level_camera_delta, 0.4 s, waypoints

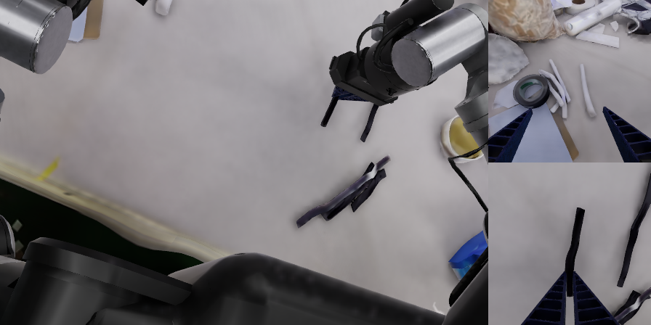R 446 793 228, 3 100 8, 95 0 -33, 11. L 43 633 370, 45 56 70, 84 1 -54, 103. Camera 848, 32 94 11, 95 -32 0

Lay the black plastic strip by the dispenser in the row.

R497521518500491500489
